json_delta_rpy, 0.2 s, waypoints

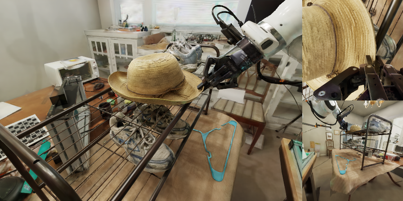R 472 60 335, 63 21 -75, -71 -25 -66, 7. Camera 390 515 550, 45 -73 -52, -86 -51 -2

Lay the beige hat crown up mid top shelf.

{"arm": {"position": {"x": -0.4, "y": -0.1, "z": 0.8}, "rotation": {"roll": 0.5, "pitch": -1.2, "yaw": 0.8}, "grip": 0.00}}
